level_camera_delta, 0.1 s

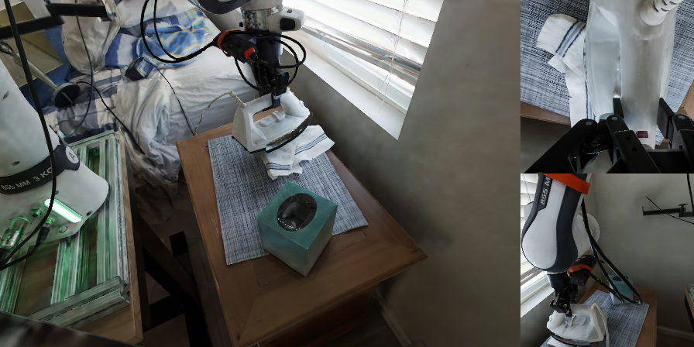R -19 384 608, 0 100 -6, -53 6 85, 35. Camera 552, -9 73 67, 99 13 0

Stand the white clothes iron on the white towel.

R525493478504498499465
